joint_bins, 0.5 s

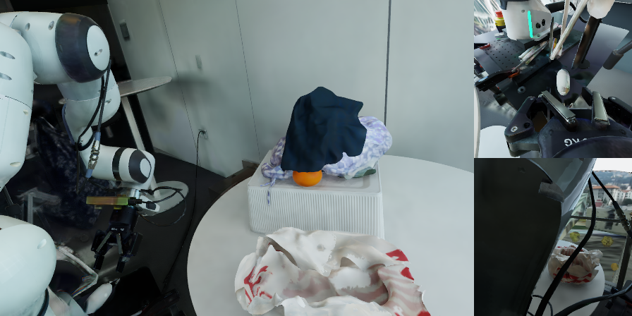R joints 45 35 16 -122 6 103 13, 101 308 61, -59 -57 -57, -70 72 1, 70. Camera 192 -399 571, 40 82 -40, 85 -50 -17

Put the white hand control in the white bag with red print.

129 132 130 110 129 150 129 203
